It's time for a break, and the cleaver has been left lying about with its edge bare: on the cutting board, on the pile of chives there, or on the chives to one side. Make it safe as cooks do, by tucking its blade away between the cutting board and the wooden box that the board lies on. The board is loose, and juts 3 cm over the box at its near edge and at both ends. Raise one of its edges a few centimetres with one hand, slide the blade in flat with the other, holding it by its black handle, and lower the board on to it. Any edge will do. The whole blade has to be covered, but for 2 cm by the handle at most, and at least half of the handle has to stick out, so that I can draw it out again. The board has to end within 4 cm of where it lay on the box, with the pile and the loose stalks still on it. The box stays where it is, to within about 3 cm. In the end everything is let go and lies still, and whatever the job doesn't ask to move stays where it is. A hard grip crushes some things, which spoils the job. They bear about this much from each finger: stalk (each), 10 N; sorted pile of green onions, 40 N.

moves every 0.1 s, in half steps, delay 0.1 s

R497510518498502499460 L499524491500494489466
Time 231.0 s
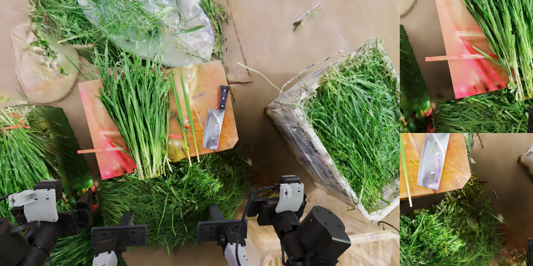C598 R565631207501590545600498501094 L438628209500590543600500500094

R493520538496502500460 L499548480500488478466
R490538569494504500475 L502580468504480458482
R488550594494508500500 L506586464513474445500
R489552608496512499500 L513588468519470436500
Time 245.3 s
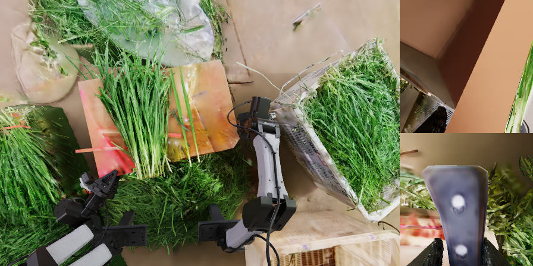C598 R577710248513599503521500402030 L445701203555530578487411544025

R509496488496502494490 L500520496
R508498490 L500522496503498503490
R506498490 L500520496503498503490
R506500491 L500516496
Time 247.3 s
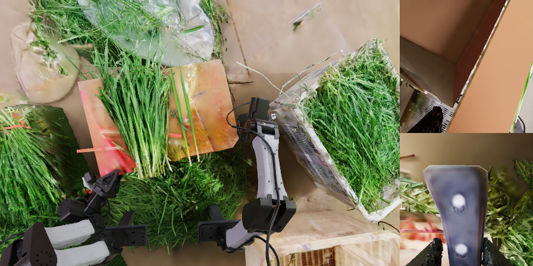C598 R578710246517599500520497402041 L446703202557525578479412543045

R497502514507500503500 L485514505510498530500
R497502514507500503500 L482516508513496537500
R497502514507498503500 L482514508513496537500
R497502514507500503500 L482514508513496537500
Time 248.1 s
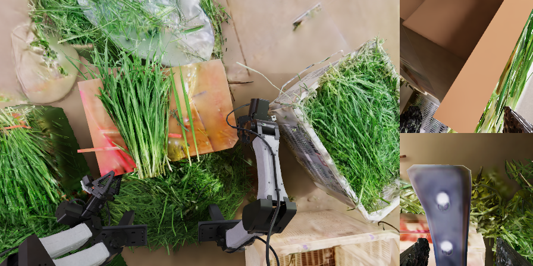C598 R578708244517598499520495402051 L442703200552528581481412543060

R472358510506500502500 L493466431503514503500
R469374513507500503500 L506444431503514497500
R474430507 L510438444507512499500
R480474503 L514436460511512500500
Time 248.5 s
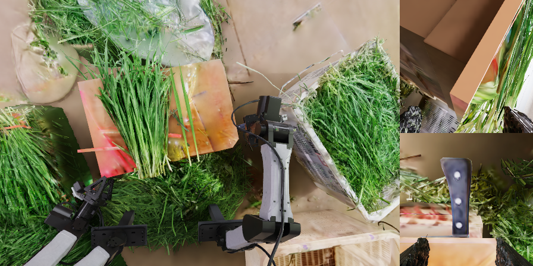C598 R576687245518598501521498402051 L436703194551532580485412545060

R486498507 L522448472512512498500
R488500519 L527464481510510497500
R490500524507502503500 L520474488510508497500
R489500528508502501500 L509476495510504502500
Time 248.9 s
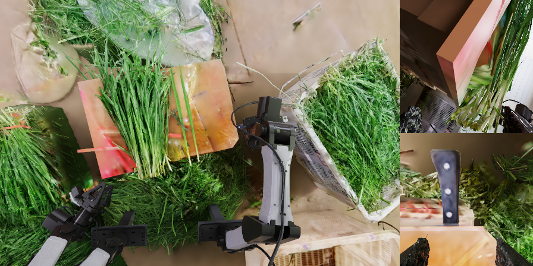C598 R576685242517599498521494402051 L438698190554531578485412545060

R490502526508502501500 L503478499511502504500
R491506522506500502500 L499480502511502504500
R494512515 L499482502511502504500
R499514513 L499486502509502504500
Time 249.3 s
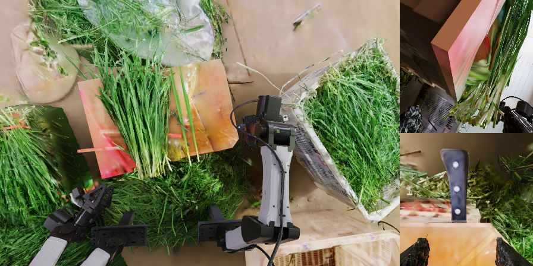C598 R574683244517598501521497402051 L438697190555530578485411544060

R499516508 L500492500506502502500
R500518506 L500496500
R500514506
R499508504
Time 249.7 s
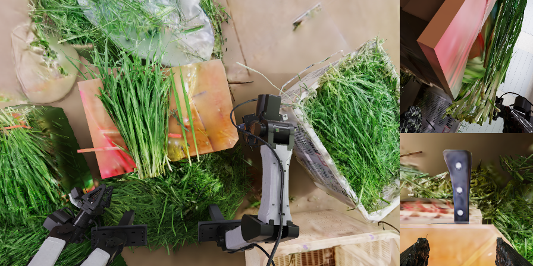C598 R574684245517599501521497402051 L438695190555528579487410541060

R499504502
hold
hold
hold
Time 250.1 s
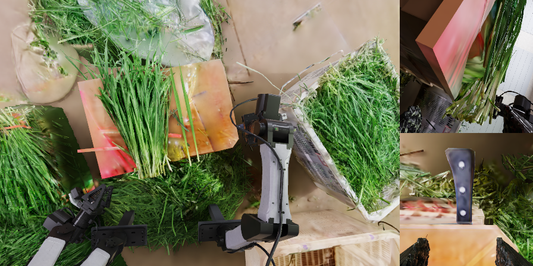C598 R574685246516599501521498402051 L438695190555528579487410541060

hold
hold
hold
hold
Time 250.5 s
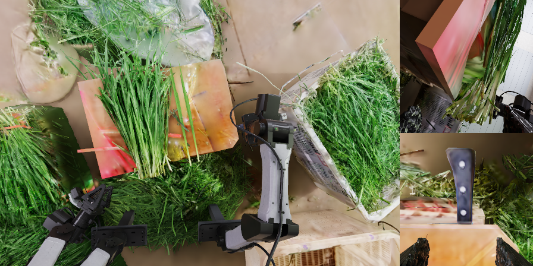C598 R574685246516599501521498402051 L438695190555528579487410541060

hold
hold
hold
hold
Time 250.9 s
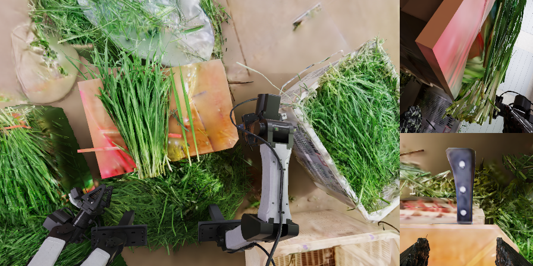C598 R574685246516599501521498402051 L438695190555528579487410541060

hold
hold
hold
hold
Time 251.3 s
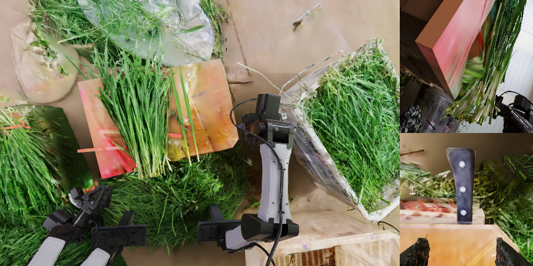C598 R574685246516599501521498402051 L438695190555528579487410541060

done
